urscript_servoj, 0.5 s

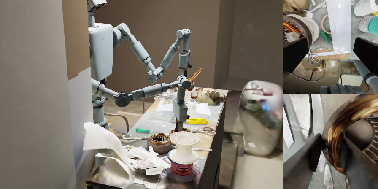R joints 154 -107 -118 -39 19 103 2, 547 -19 39, -1 -1 -100, 49 -87 0, 29. L joints -127 -90 101 -112 -13 150 -20, 459 416 225, -3 1 -100, 1 -100 -1, 88. Camera 948 -1737 902, -32 88 -34, 94 34 0
servoj([2.6948, -1.8644, -2.0637, -0.6767, 0.3238, 1.7950, 0.0314]) # right
rq_move(172) # right
servoj([-2.2178, -1.5677, 1.7698, -1.9583, -0.2247, 2.6192, -0.3556]) # left
rq_move(1) # left

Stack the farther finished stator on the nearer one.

servoj([2.7710, -1.8600, -2.0351, -0.7712, 0.3524, 1.9531, -0.0098]) # right
rq_move(213) # right
servoj([-2.2147, -1.5717, 1.7726, -1.9609, -0.2227, 2.6203, -0.3587]) # left
